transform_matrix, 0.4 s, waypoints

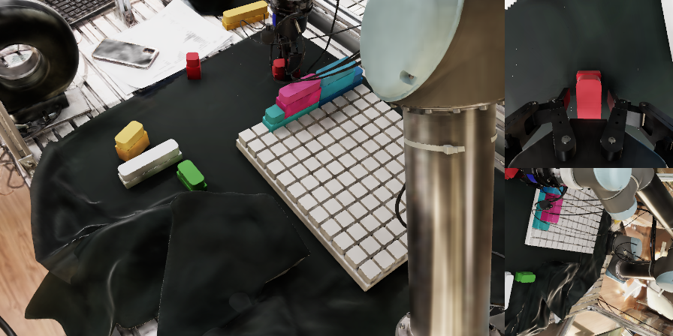R 698 -211 20, -1 0 -100, -87 49 0, 57. Camera 133 387 716, 45 -40 -80, -65 -76 2
matrix: -0.491 -0.871 -0.006 0.698 -0.871 0.491 -0.004 -0.211 0.006 0.003 -1.000 0.020; gripper: 0.057

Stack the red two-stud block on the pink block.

matrix: -0.493 -0.870 -0.006 0.697 -0.870 0.493 -0.002 -0.211 0.005 0.004 -1.000 0.017; gripper: 0.056
